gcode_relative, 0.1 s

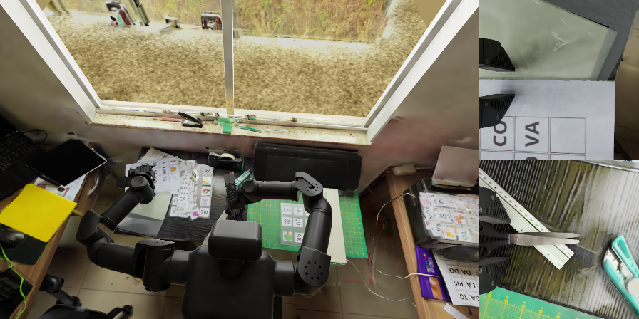R 339 21 14, 0 0 -100, 25 -97 0, 47. L 410 473 29, 0 -1 -100, 96 28 0, 31. Camera -91 -24 1310, 50 3 -87, 8 -100 1

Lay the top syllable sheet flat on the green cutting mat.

T1 G91 G1 X0.1 Y-0.1 Z-1.6 A0.0 B0.0 C0.0 S45.9
T2 G91 G1 X-0.7 Y-1.0 Z-1.4 A0.0 B0.0 C0.0 S30.1
